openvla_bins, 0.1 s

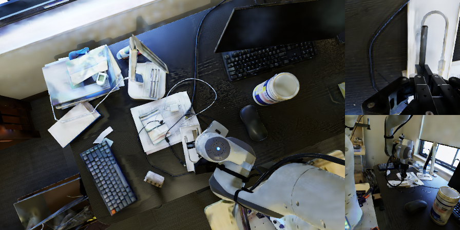R 119 119 967, -2 7 100, -98 17 -3, 9. Camera 1048, 0 -8 -100

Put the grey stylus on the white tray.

126 130 134 128 128 128 1
